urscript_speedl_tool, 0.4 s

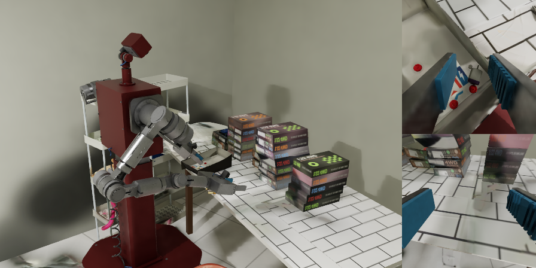R 149 744 1418, 75 35 56, 60 -1 -80, 74. L -4 796 1784, 72 69 3, -3 7 -100, 33. Camera 879, 0 34 94, 100 0 0

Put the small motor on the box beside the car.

speedl(in_tool([0.000, 0.000, 0.000, 0.00, 0.00, 0.00]), a=5) # right
rq_move(0) # right
speedl(in_tool([-0.073, -0.002, 0.051, 0.06, -0.27, -0.05]), a=5) # left
rq_move(142) # left
